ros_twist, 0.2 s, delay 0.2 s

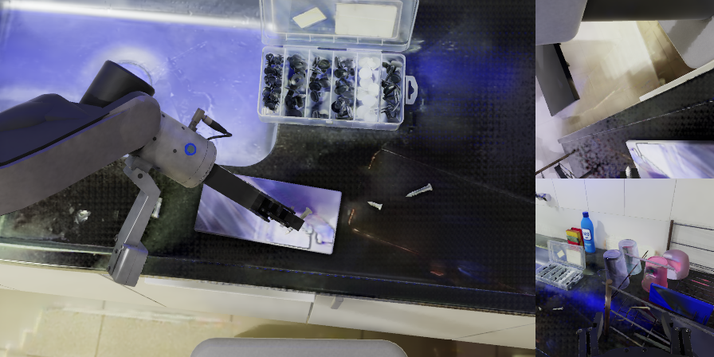R 258 -439 240, 90 33 -27, 34 -94 -1, 70. L 327 14 54, -30 -73 -62, 45 46 -77, 5. Camera 157 9 861, 27 4 -96, 2 -100 -4

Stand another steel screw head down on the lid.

right_twist: {linear: {x: 0.000, y: 0.000, z: 0.000}, angular: {x: 0.00, y: 0.00, z: 0.00}}
right_gripper: {position: 0.070}
left_twist: {linear: {x: -0.006, y: -0.026, z: -0.004}, angular: {x: 0.13, y: 0.56, z: 0.48}}
left_gripper: {position: 0.003}
